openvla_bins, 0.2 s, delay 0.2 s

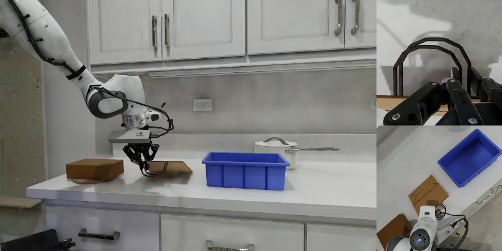R -164 153 844, 9 92 37, -98 2 18, 14. Camera 267, -2 -100 -5

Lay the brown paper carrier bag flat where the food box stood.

127 143 123 112 129 132 0
